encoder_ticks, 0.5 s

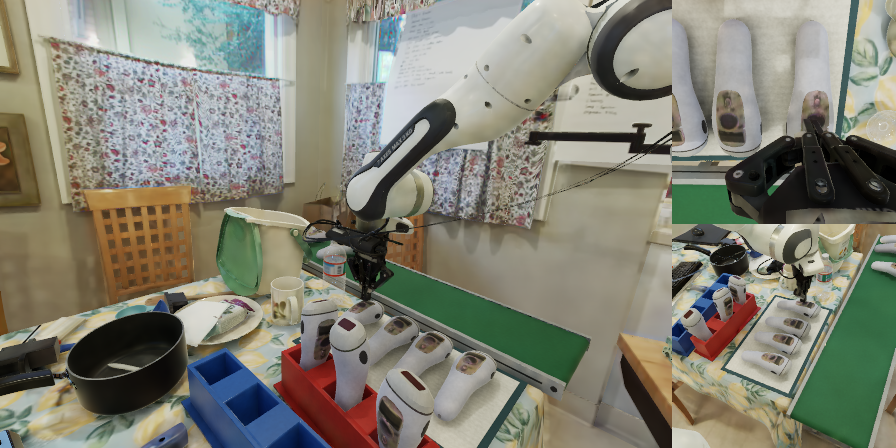R joints 7 54 -26 -90 34 137 78, 672 -177 92, 3 3 -100, 94 -35 2, 0. Camera 456 521 471, 39 -88 -27, -91 -41 4
2124,2658,1753,1027,2430,3611,2936,0

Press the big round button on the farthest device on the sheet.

2124,2719,1744,1087,2421,3595,2971,0
